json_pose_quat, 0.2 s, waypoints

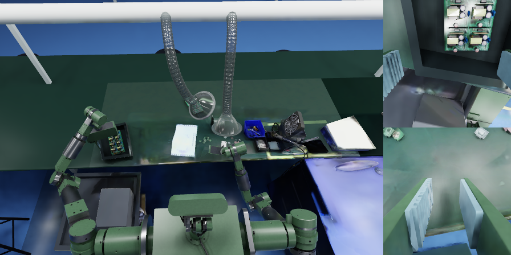R 516 -186 53, 50 -6 -86, -19 -98 -4, 25. L 551 459 121, 0 0 -100, 30 -95 0, 86. Camera -141 33 1258, 57 -4 -82, -4 -100 1
{"right": {"position": [0.516, -0.186, 0.053], "rotation": [0.006, 0.960, -0.098, 0.262], "gripper": 0.025}, "left": {"position": [0.551, 0.459, 0.121], "rotation": [0.002, 0.988, 0.154, -0.001], "gripper": 0.086}}

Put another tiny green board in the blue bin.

{"right": {"position": [0.540, -0.129, 0.052], "rotation": [0.031, 0.955, -0.113, 0.273], "gripper": 0.024}}
